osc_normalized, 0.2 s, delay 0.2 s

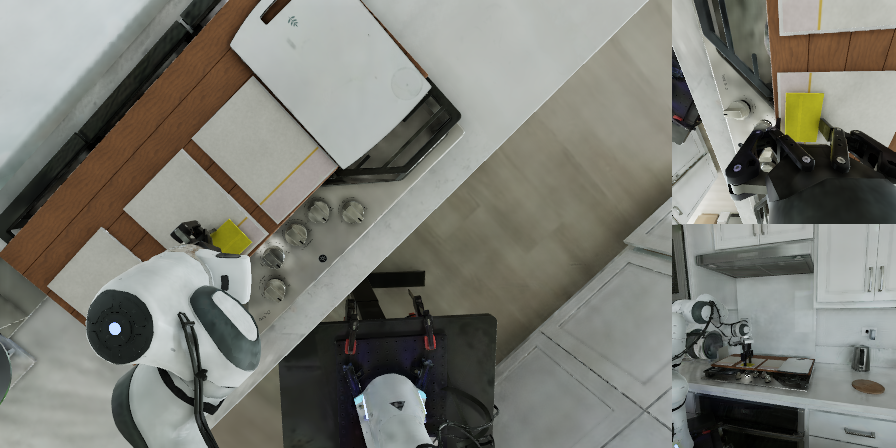R 477 337 73, -2 -4 -100, 77 64 -4, 67. Camera 620 157 759, -16 -4 -99, -5 -100 4

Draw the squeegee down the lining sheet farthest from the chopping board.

[0.001, 0.002, 0.001, 0.007, 0.008, 0.001, -0.54]
